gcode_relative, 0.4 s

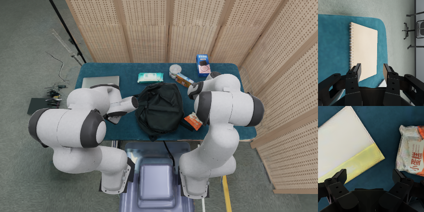R 465 -322 72, 0 1 -100, -78 62 0, 85. L 306 382 131, -1 80 -60, 13 60 79, 42. Camera -128 -40 1134, 46 3 -89, 5 -100 -1

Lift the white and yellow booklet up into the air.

T1 G91 G1 X46.0 Y-0.3 Z-4.3 A0.1 B0.3 C0.2 S85.0
T2 G91 G1 X0.0 Y0.0 Z0.0 A0.0 B0.0 C0.0 S41.6
